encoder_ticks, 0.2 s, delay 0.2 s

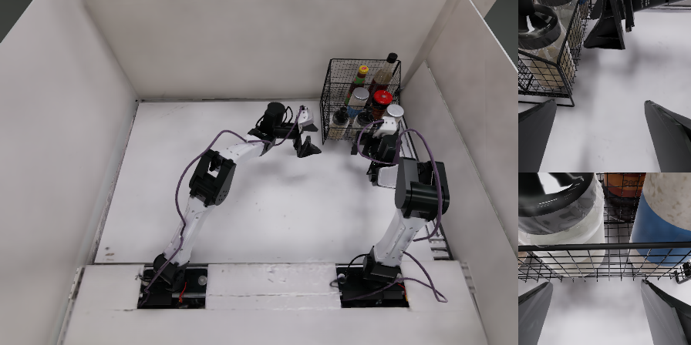R joints -11 110 45 48 -8 -1, 482 -372 61, 95 -5 -32, -6 -100 -1, 91. L joints -35 145 116 15 54 11, 455 -168 114, 1 -99 -15, -100 -1 2, 92. Camera -147 33 940, 49 0 -87, -1 -100 -1
1920,3298,2565,2598,1961,2032,91,1653,3701,3367,2219,2661,2174,92

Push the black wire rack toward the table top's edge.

1897,3379,2675,2710,1883,2018,91,1653,3701,3367,2219,2661,2174,92
